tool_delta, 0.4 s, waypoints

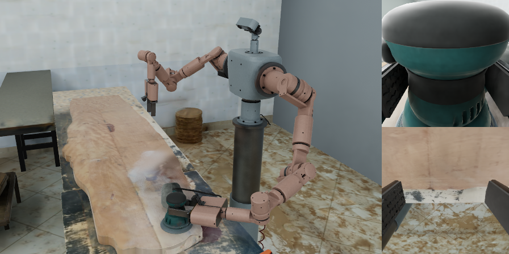R -235 684 2137, -4 100 -2, -35 0 94, 82. L -57 770 1235, -93 8 36, 36 0 93, 65. Camera 886, 0 34 94, 100 0 0

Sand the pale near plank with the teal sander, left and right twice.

R500500500 L496476486507499499460
